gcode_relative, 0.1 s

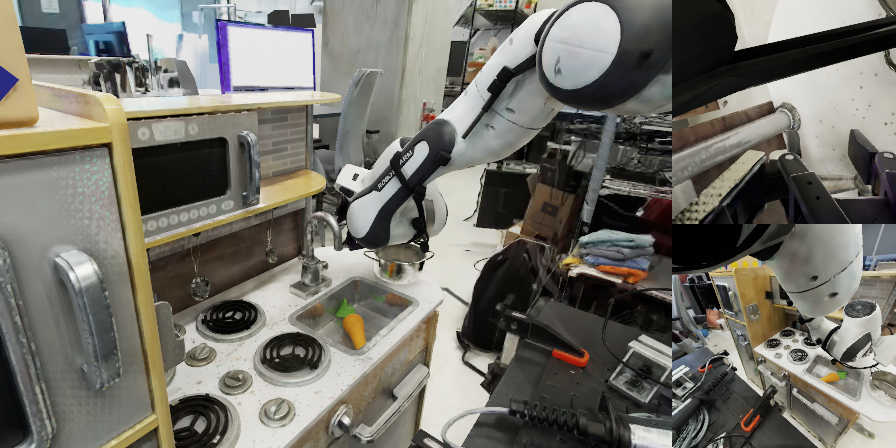R 808 -296 165, 63 -21 -75, -71 26 -66, 37. Camera 248 400 552, 59 -71 -37, -76 -65 4

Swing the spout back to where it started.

G91 G1 X-3.7 Y3.0 Z2.5 A1.2 B0.8 C-0.8 S37.2
